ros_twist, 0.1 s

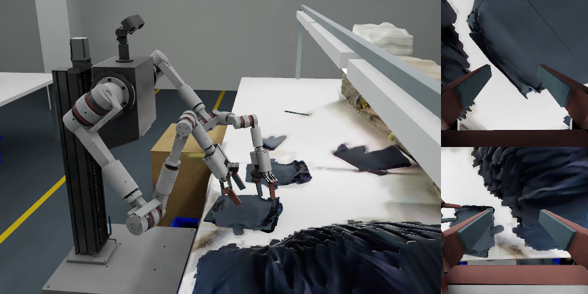R 492 -399 219, 51 9 -85, -11 -98 -17, 77. L 579 -91 68, 20 -23 -95, -60 74 -30, 74. Camera 563 -1713 872, -10 93 -34, 99 11 0

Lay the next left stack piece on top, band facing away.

right_twist: {linear: {x: 0.000, y: 0.000, z: 0.000}, angular: {x: 0.00, y: 0.00, z: 0.00}}
right_gripper: {position: 0.078}
left_twist: {linear: {x: -0.008, y: 0.065, z: 0.143}, angular: {x: 0.00, y: 0.00, z: 0.00}}
left_gripper: {position: 0.078}
